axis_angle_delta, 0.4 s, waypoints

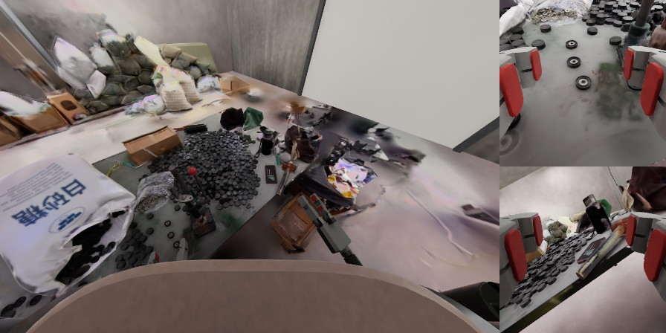R 456 -307 132, 92 39 10, 38 -76 -53, 106. L 212 375 96, 79 40 -47, 43 -90 -4, 106. Base. Camera 76 1 823, 66 1 -75, 0 -100 -1

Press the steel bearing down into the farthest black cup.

done
